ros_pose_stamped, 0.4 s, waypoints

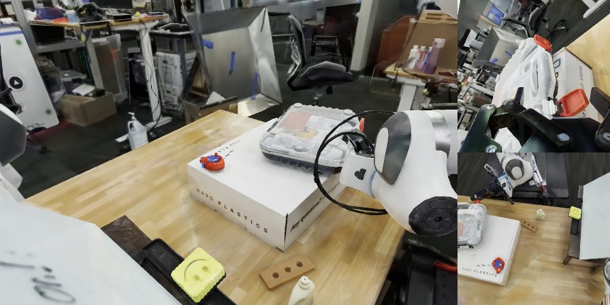R 341 -245 169, 40 -88 -25, -60 -4 -80, 85. Camera 276 455 538, 47 -73 -50, -85 -53 -3
pose: {position: {x: 0.3408, y: -0.2449, z: 0.1693}, orientation: {x: 0.387, y: -0.691, z: 0.608, w: 0.052}}
gripper: {position: 0.0846}

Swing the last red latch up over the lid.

pose: {position: {x: 0.3509, y: -0.2444, z: 0.1707}, orientation: {x: 0.426, y: -0.684, z: 0.584, w: 0.099}}
